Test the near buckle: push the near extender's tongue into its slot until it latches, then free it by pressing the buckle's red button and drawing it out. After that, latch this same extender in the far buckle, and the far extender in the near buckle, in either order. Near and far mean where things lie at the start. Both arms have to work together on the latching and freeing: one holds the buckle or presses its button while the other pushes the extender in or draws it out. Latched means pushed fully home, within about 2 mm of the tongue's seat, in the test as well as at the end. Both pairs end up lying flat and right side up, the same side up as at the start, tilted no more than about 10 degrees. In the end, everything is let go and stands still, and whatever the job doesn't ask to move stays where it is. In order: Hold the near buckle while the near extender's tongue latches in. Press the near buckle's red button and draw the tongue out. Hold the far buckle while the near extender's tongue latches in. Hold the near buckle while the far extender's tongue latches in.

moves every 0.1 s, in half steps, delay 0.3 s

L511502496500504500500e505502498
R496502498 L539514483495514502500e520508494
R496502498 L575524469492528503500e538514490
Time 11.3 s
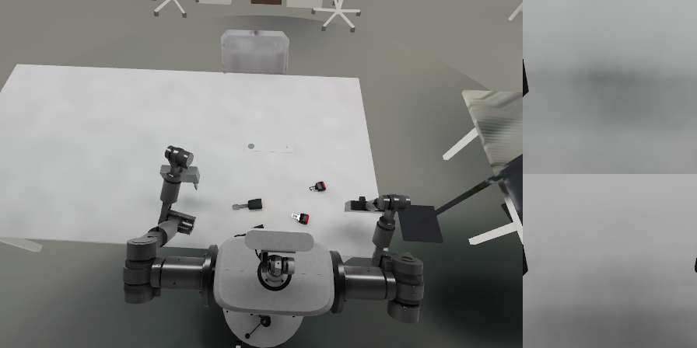C563 R626826366502597526600499494094e638811301 L412824397498600498600502494094e404797343

L610530456492542503500e555520482
L636532439492550503500e569522476
L655528424493556501500e583522471
L666522409494562499500e592520467
L669512399495564497500e596516462
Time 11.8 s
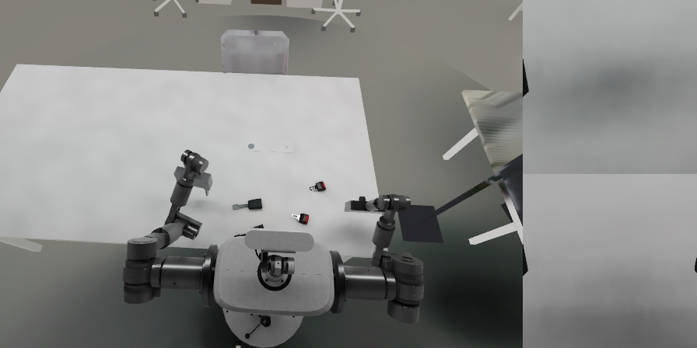C563 R626826366502596526600499494094e638811301 L430828391495600495596503471094e413799341

L666500391497564496500e598510458
L655488390501562494500e596506458
L637480395502558492500e587500458
L618474404502550492500e578496462
L593474418503540493500e563494466
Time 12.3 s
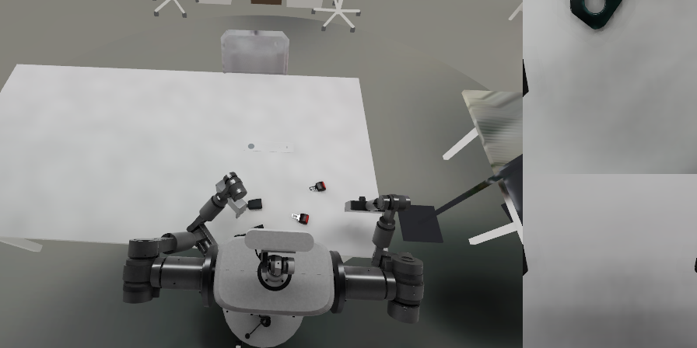C563 R626826366502596526600499494094e638811301 L473831366494600496564501423094e436803333

L565478438503530493500e546494473
L538486463502518496500e528496484
L514496485500506500500e512498493
L503500495
hold
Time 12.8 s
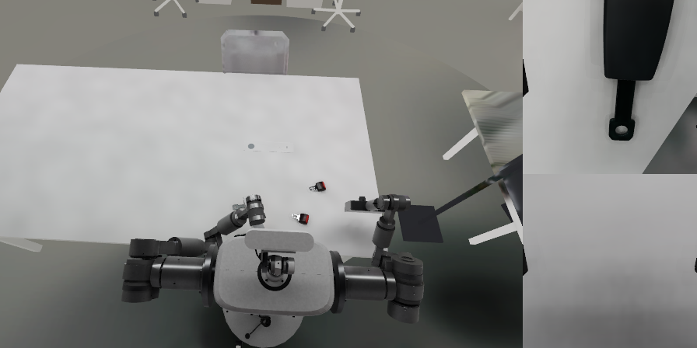C563 R626826366502596526600499494094e638811301 L498825346500600500531500405094e453803325

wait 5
R497500501499502502500e497500501
R491502500500506504500e494502499
R480504499500512509500e487506496
R470508497499518515500e478508494
R463510498498524519500e472510493
R455510496496530522500e466510492
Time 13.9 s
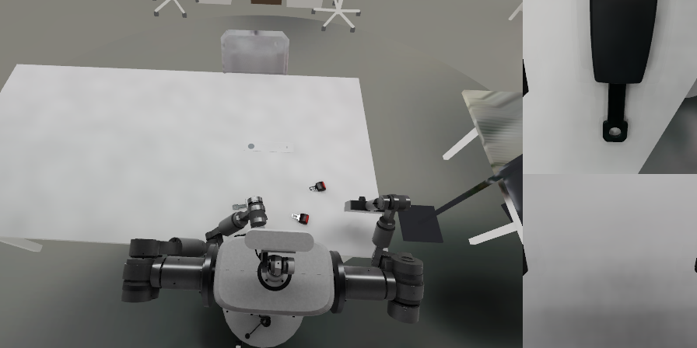C563 R625827366501597526600502490094e637811301 L500824344500600500529500404094e454802324

R448510497496534527500e462510491
R444510495494538530500e457512488
R439510493491540531500e452512488
R435510493489542532500e451510487
R433508492485544535500e447510486
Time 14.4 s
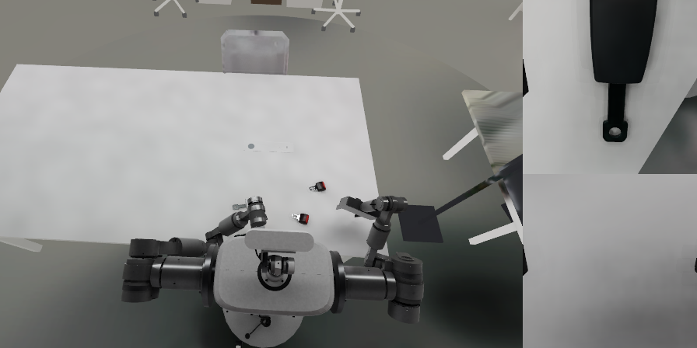C563 R614829365488596525590521463094e628813299 L500824344500600500529500404094e454802324

R434506490483546536500e446508483
R434506490481548535500e445506480
R434504490478546536500e445506480
R434502490478544536500e448504479
R436500489476544535500e448502479
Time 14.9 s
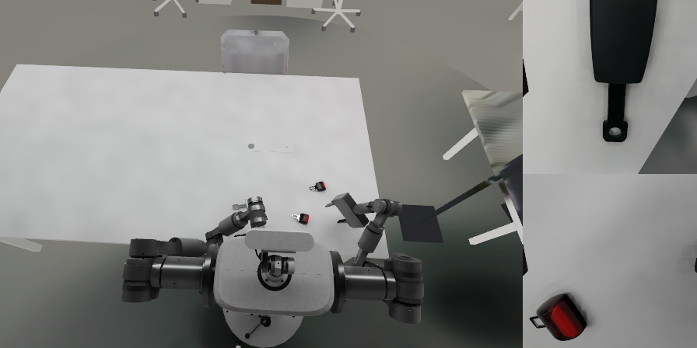C563 R597831363467592523555538426094e615816295 L500824344500600500529500404094e454802324

R441498489473542533500e450500480
R445498489474540532500e453498482
R450496489475536528500e454498480
R456496490474532525500e459496484
R461496492477528524500e465496485
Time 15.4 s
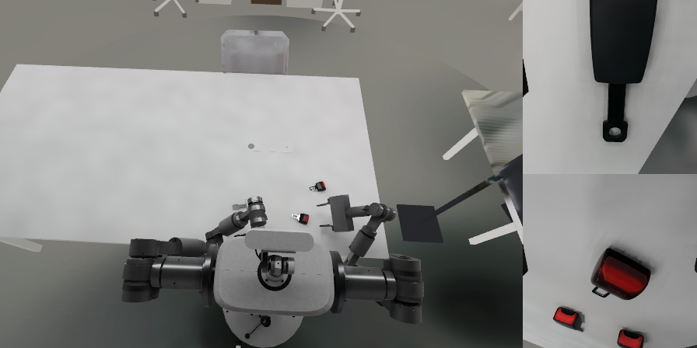C563 R580832360448583521506528404094e602817289 L500824344500600500529500404094e454802324

R468496493481524520500e469496485
R474498494484520515500e475496488
R480498495488514512500e483498494
R488498497492506507500e490498497
R496500500e497500501
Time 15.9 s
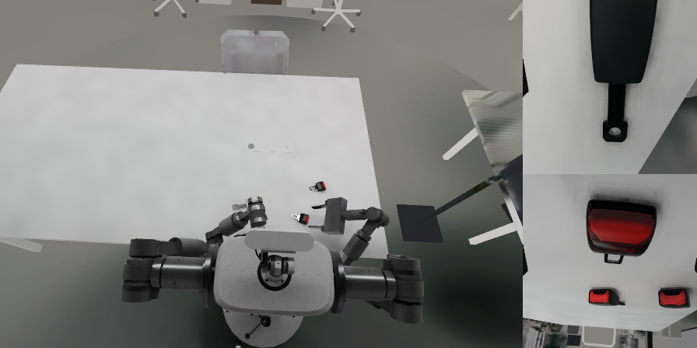C563 R570831358437574521475506403094e592816285 L500824344500600500529500404094e454802324

hold
hold
hold
hold
R495504502 L505508498
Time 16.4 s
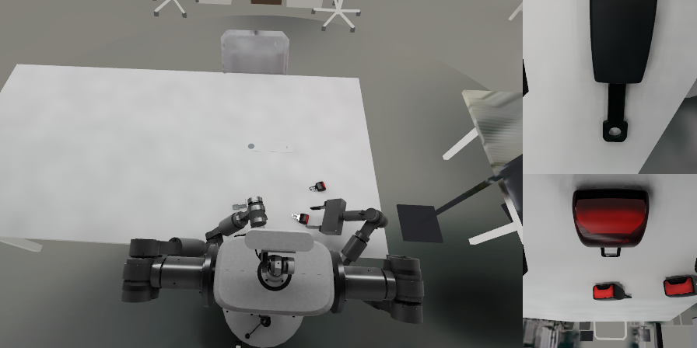C563 R568831357434573521470500405094e590816284 L500824344500600500529500404094e454802324

R492508503 L510518498
R492510503 L512520499500502500500
R492510503e516506485 L510520498e480502515
R493510501e521508484 L507522499e476502517
R496512500 L506522501500502500500
R495512502 L507522499
R492512503 L505522498
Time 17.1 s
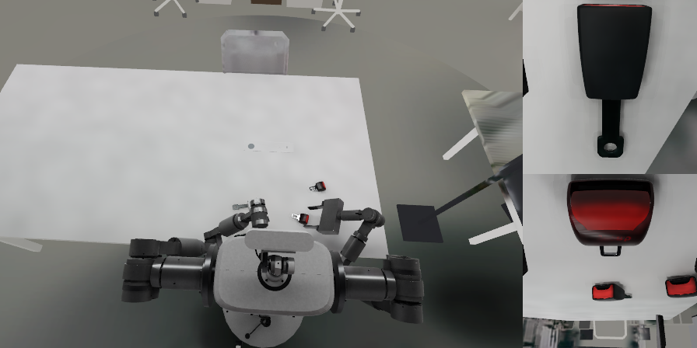C563 R565833358434572521470500405094e590816283 L502829343500600500528500404094e452803324

R492512503500500500493 L503522499502502501493
R492512503500500500493e516506485 L502522501502502501493
R493512501500500500486e519506485 L502522501500502500486
R496512500500500500486 L503522499500500500486
R495512502500500500487 L500524500500500500488
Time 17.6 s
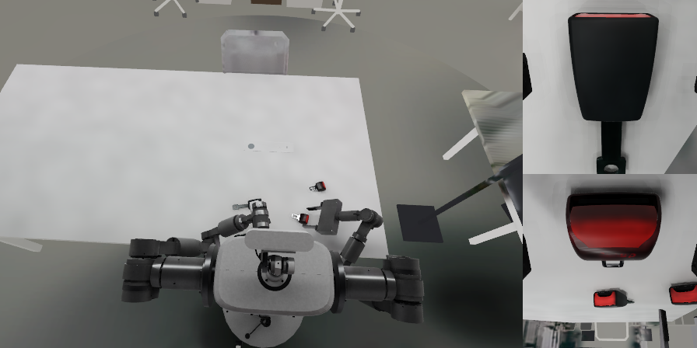C563 R563836359434572521470500405090e591817280 L504834343500600501527501404089e449804324

R492512503500500500491 L500524500500500500491
R495508502 L498518499
R496506500e513504491 L500512500e501510480
R497504501e515504492 L500508500e506508478
R499504502 L501506498
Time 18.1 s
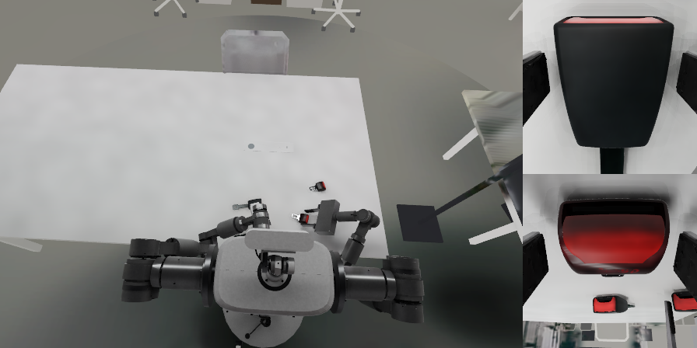C563 R562839360434572521469500405070e593817278 L504840343500600501526501404069e446806323

R500502500500500500493 L500504500500500500493
R500500500500500500493 L499500502500500500493
R500500500500500500486 L500500500500500500486
R500500500500500500486 L500500500500500500486
R500500500500500500486 L500500500500500500486
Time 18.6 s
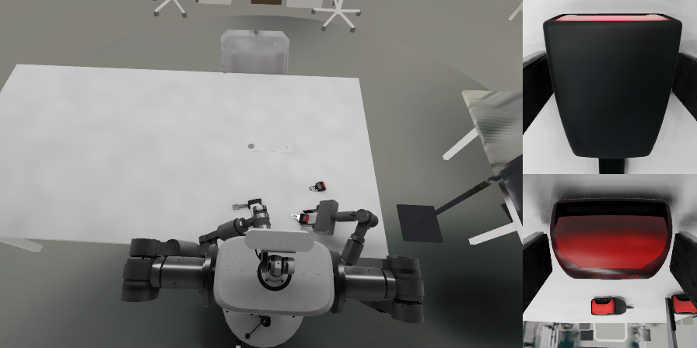C563 R561840360434572521470500405066e594818277 L504842343500600501526501403065e446807321

R500500500500500500486 L500500500500500500486
R500500500500500500486 L500500500500500500486
R500500500500500500493 L500500500500500500493
R500500500500500500493 L500500500500500500493
R500490500500500500493 L500492500500500500493
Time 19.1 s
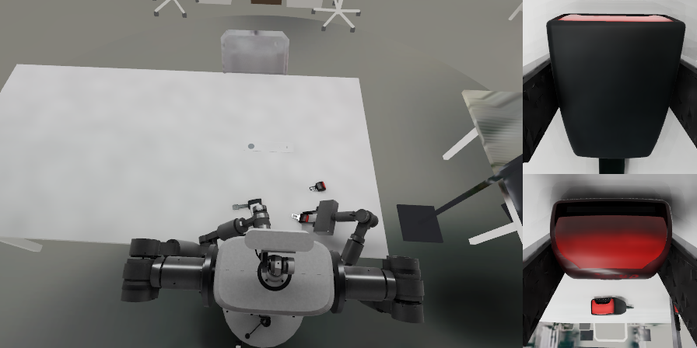C563 R561840360434572521470500405050e594818277 L504842343500600501526501403050e446807321

R500482500 L500482500
R500480500 L500478500
R500478500 L500478500
R500478500 L500478500
R499478502e514502509 L502478501
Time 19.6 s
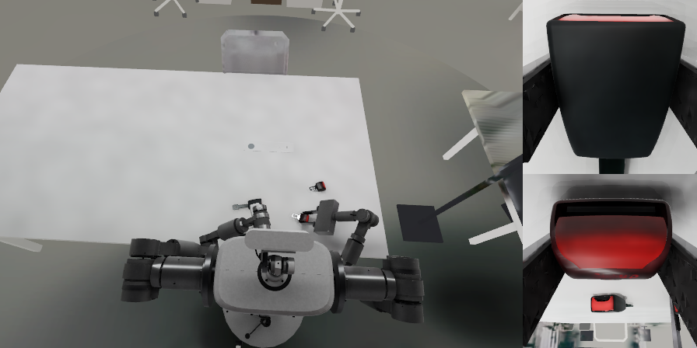C563 R561838359434572521470500405050e594818278 L504841343500600501526501403050e447807321

R499478502e515502510 L502478501
R502478501 L500478500
R500478500 L500478500
R500478500 L502478501
R500488500 L502486501
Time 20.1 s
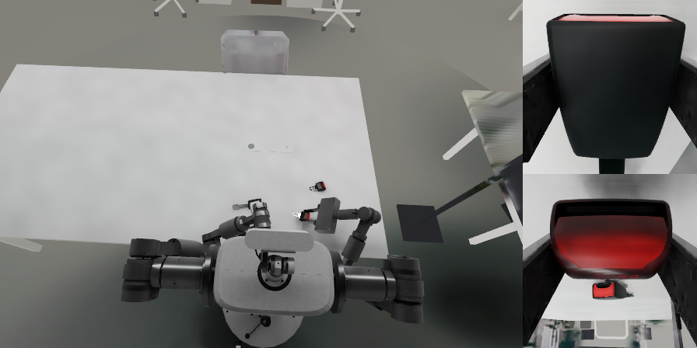C563 R561832360434572521469500405050e596818282 L504835343500600501525501403050e450805322

L500496500
hold
hold
hold
L496498518500502500490e493494519
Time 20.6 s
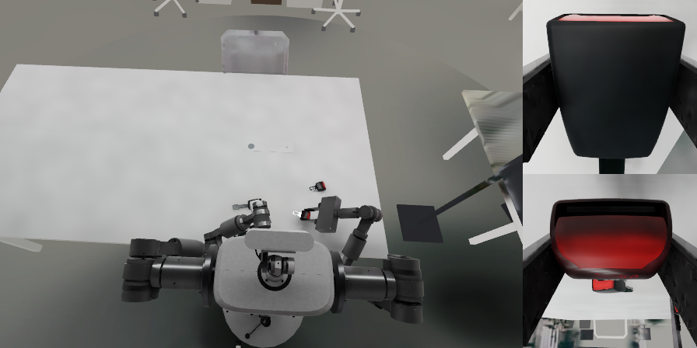C563 R561828360434572521470500405050e596817284 L504831343500600501525501403050e452803325

L484490561500508504490e479472563
L470474608500514509490e466444608
L464454629501516507490e457424626
L467446619500510504490e460420611
L478456578501506503490e474442572
L491480531e489474528
L497496505
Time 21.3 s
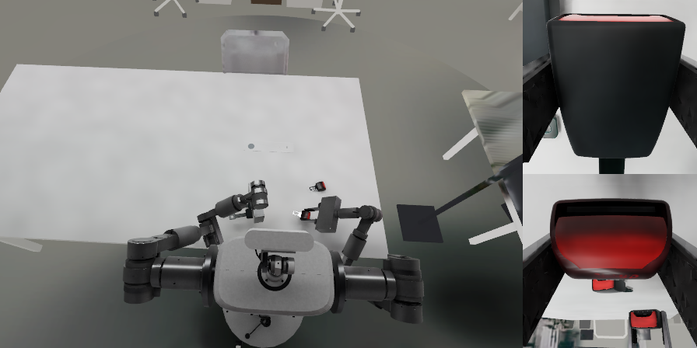C563 R561828360434572521470500405050e596817284 L498824365495600500516501401050e446793343

hold
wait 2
L499506511e497500501
L497518534499500497490e490502502
L490532562497498496490e483502503
L477546584498498495490e478502505
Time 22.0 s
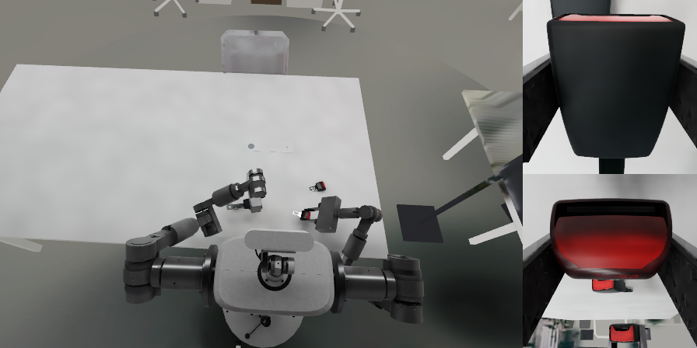C563 R561828360434572521470500405050e596817284 L496820372495600501514502401050e442786351

L466554597e471504504
L455558598501500498490e473502505
L450556589502502496490e474504503
L453546570e479504503
L468528542e488500503
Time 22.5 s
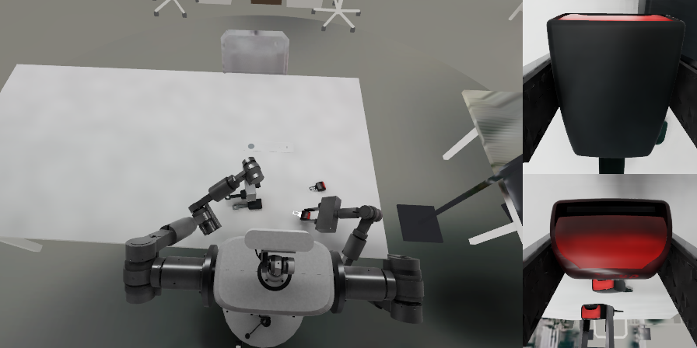C563 R561828360434572521470500405050e596817284 L491832392498600500514500401050e437787352

L489510514e496500500
hold
hold
hold
hold
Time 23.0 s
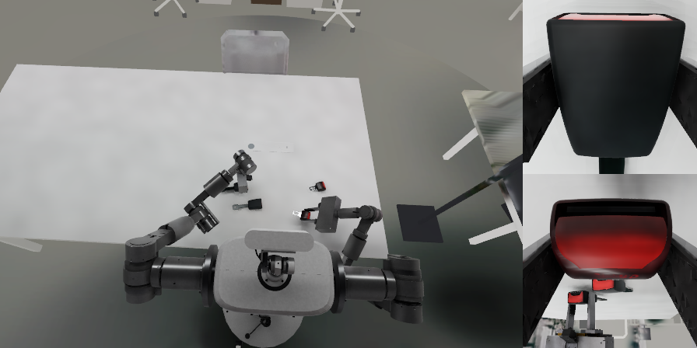C563 R561828360434572521470500405050e596817285 L482840405499600500513500401050e433787353

R498500504e499500502
R491502518501498503490e497498512
R483502536500496504490e495494524
R473502551502496505490e492490539
R463504562502494505490e488486548
R453506570501490507490e487482560
R447504579501488507490e487476569
R439504581502488505490e485472573
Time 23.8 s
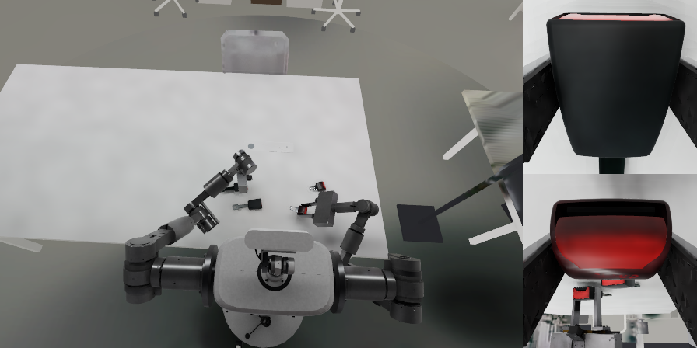C563 R557829368431570519472499404050e595815291 L482840405499600500513500401050e433787353

R432504581500486504490e484466574
R428504576501486503490e483460576
R426504571502486501490e482458574
R425506564500484500490e482452574
R427508556501482498490e483450572
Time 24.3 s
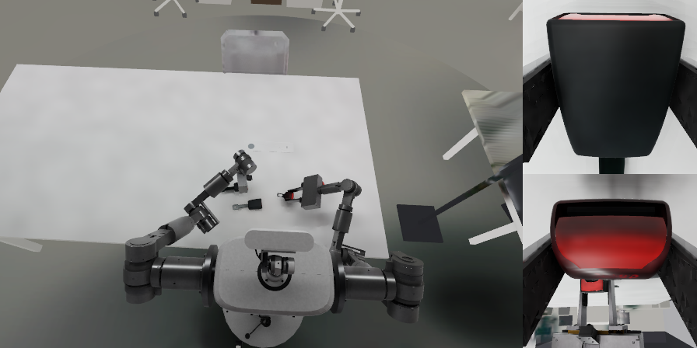C563 R541832389426566511484498401050e591808309 L482840405499600500513500401050e433787353

R432508545503484495490e485450564
R438508537503484495490e484450557
R446510529503484495490e484450552
R456510521502488492490e487454545
R464508516502490492490e490462535
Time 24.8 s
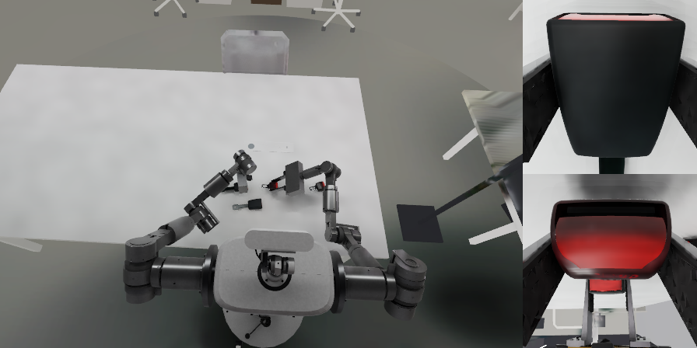C563 R521834404426567500499499400050e587796327 L482840405499600500513500401050e433787353

R472506511503490495490e491466529
R481504507502494496490e493476519
R489504504e497486512
Re497494505
hold
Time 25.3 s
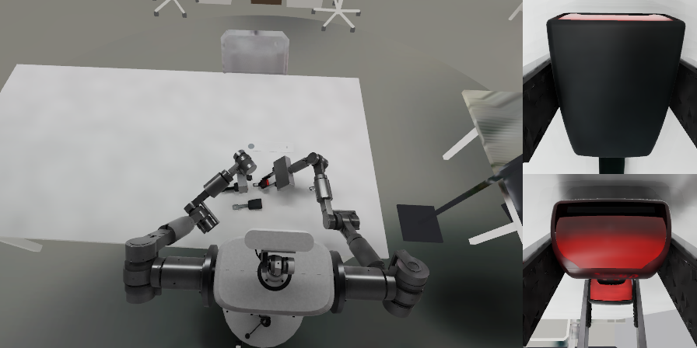C563 R511837408430571493510500400050e584785338 L482840405499600500513500401050e433787353

hold
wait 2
R494496499500498500490
R487494496
R482494496
R482496496 Le480490513
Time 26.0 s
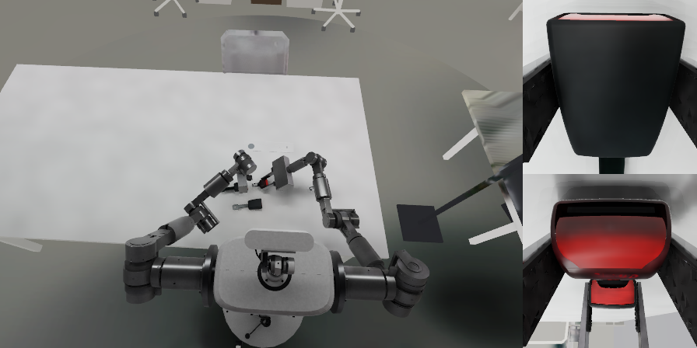C563 R510838408431572492511500401050e583784339 L482840405499600500513500401050e433787353

R482498496 Le476488517
R481498498
R483500498
R485500499
R483502498e502498505 L498502499
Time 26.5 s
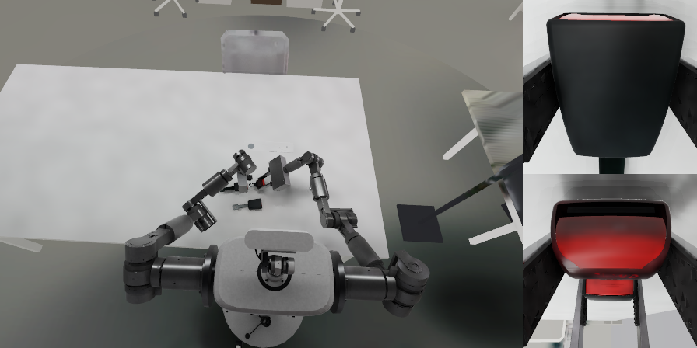C563 R505836407431572492512500401050e581783339 L482840405499600501513501401050e431786354

R483504498e505498504 L500504500e478488514
R487504498 L500504500e479488516
R487504498 L497502501
R487502498 L498504499
R487502498 L500504500
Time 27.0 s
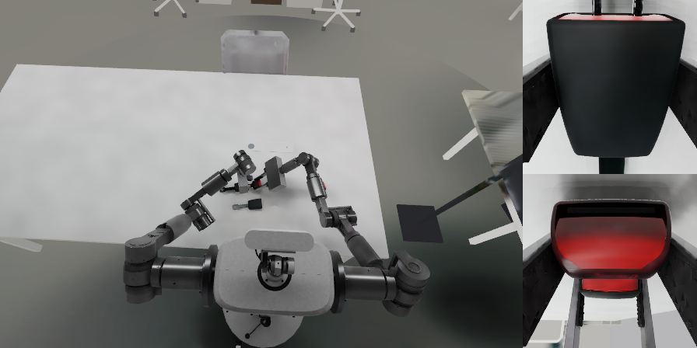C563 R500837407431572492512500401050e579782339 L483840405500600500513500401050e429785356

R487504498 L500504500
R492502498 Le487492509
R494500499 L501502498e486490511
R492500498 L498504499
R492502498
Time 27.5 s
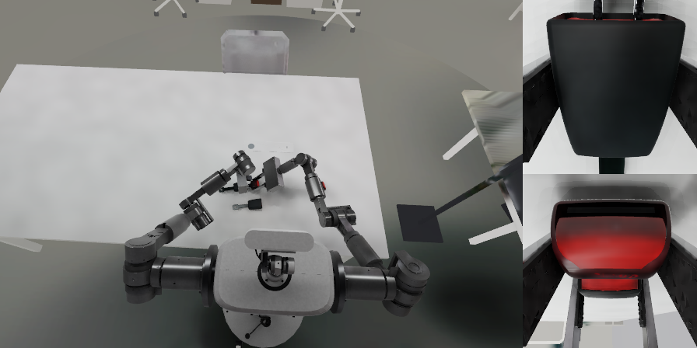C563 R498838407431572492511500401050e579781339 L482841405499600500513501401050e428785356

R492502498 L500502500
R494502499 L500502500
R494502499e508498506 L500502500
R494502499e508498506 L500504500
hold
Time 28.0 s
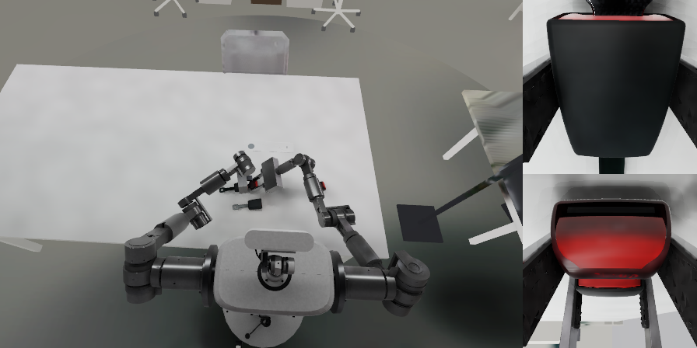C563 R496838406431572492511500401050e578781339 L483841405499600501513501401050e426784357

R497500501
R496500500
R496500500
R496500500 L500502500
R494500499 Le493494505
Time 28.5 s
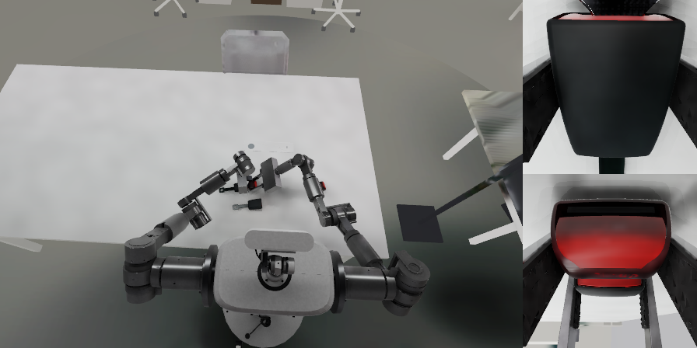C563 R495839406431572492512500401050e578781340 L482842405499600500513500401050e426784357

R495500497 L500502500e493494505
R495500497
R494500499
R494500499 L503502499
R496500500
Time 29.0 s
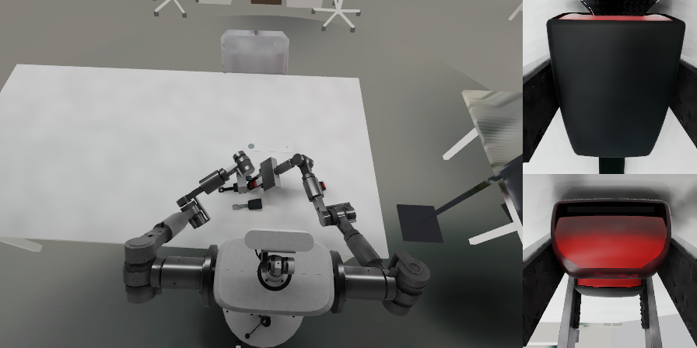C563 R494839407432573493512501401050e578780340 L481842405499600501513501401050e425783358

hold
hold
hold
hold
hold
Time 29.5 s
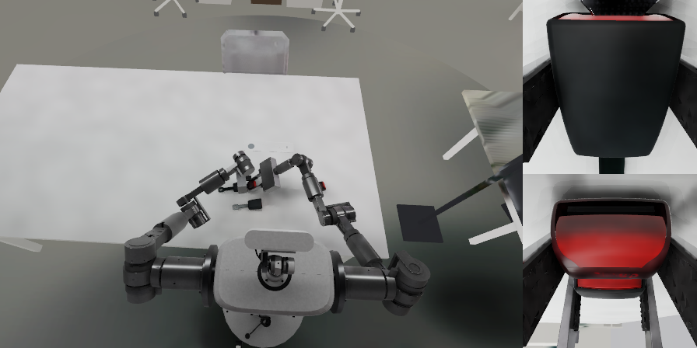C563 R494840407432573493512501401050e578779340 L481842406498600501513501401050e425783358

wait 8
R507498499
R518498500
R520500501
R520500501
R514500502
R506500501
L498500499500502500524
L500500500500502500524
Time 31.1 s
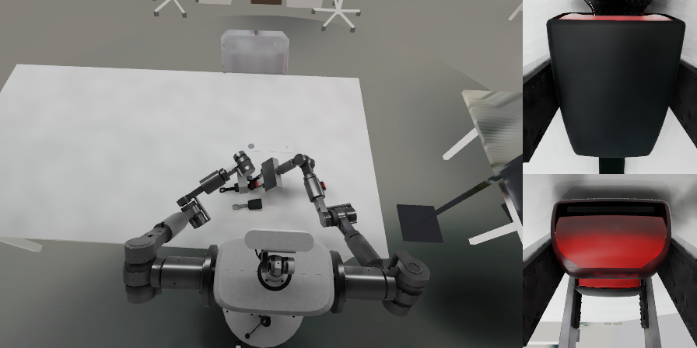C563 R496839407431572492511500401050e579781340 L483842405500600500513501401050e425783358

L499500502500500500509
hold
hold
hold
L500492500500500500510
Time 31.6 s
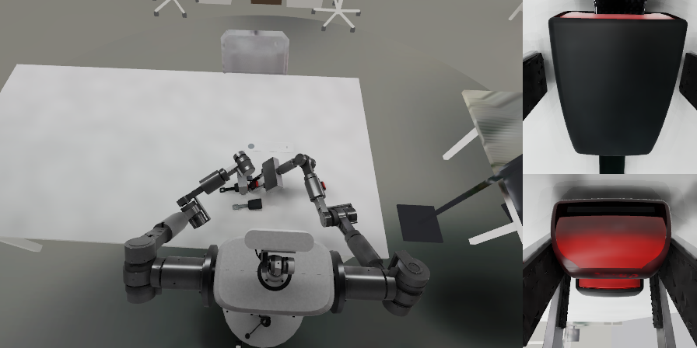C563 R497839407431572492512500401050e580781340 L483842405500600501513501401073e425783358

R502500501501498503490 L500482500500500500510
R502498501500498504490 L500478500503486504500
R500498500499500506490 L500476500505474504500
L500478500505472504500
L500482500505474504500
L502488501501484503500
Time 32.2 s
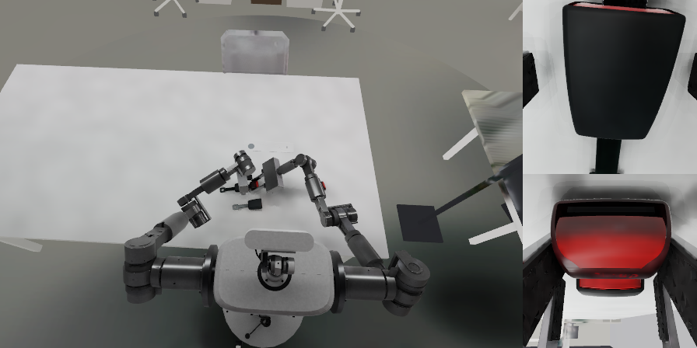C563 R497839406430571492512500401050e580781340 L482839405498600502520502402082e426782358

L502488501501484503500
Re512504503 L500486500503480504500
Re512504503 L500486500503482504500e500490509
L500492500502490501500e493488510
L500494500503484504493
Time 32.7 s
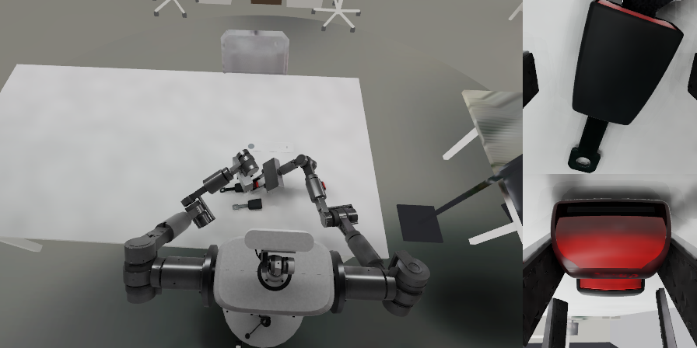C563 R497839406429570491513500401050e580782340 L482835405494600503540506408082e430782358

L500494500504468506493
L502494501506466505492
L500494500506468505493
L501494498504466506500
L503494499504466506500e514486507
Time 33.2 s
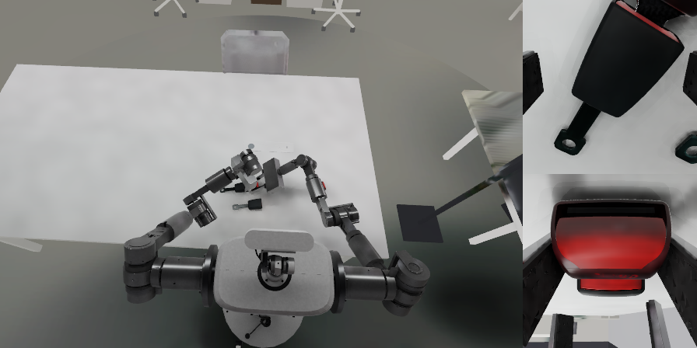C563 R497839406429570491513501401050e582782340 L482832406489599505558511419075e433780359

L504494502506466505500e511484510
L504492502506468505500
L502492501504468506500
L504494502505468504500
L503496499503482504500
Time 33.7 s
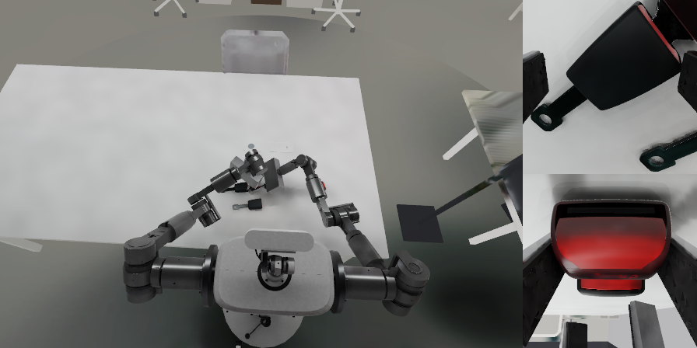C563 R497839406429570491513501401050e582782340 L483831405482598505580518443071e438778359

L503498499503484504500e501484512
L504496502503476504500e500480513
L502496501503480504500
L502498501505478504500
L504498500505474504500
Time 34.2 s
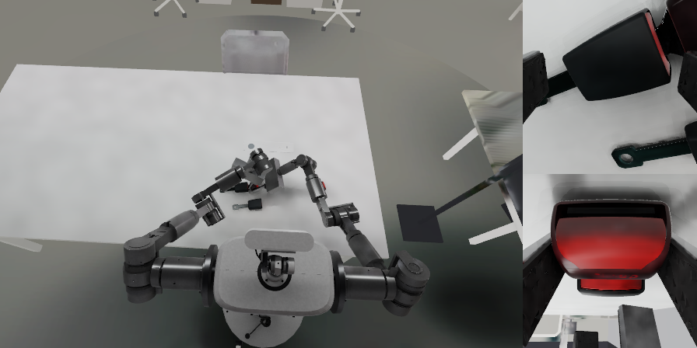C563 R497839406429570491513501401050e582782340 L483830405477597503591523465071e443776359

L504498500503478504500e506484510
L504500502503480504500e501482512
L499502502503476504500
Re510502503 L500504500503478504500
Re512502503 L502504501503480504500
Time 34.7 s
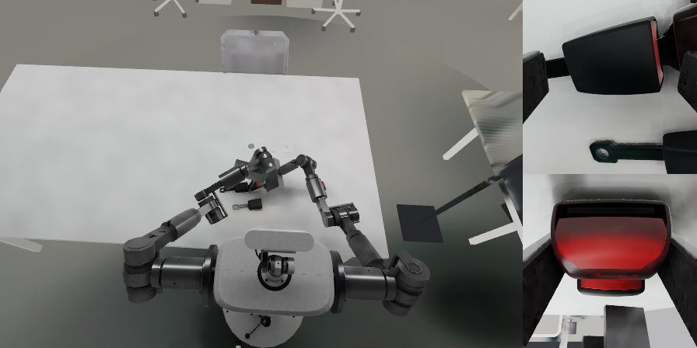C563 R497839406429570491513501401050e582782340 L484829405473596501595527486071e446772360

L500502500503476504500
L500502500505478504500e500486509
L500502500504490502500e493490510
hold
hold
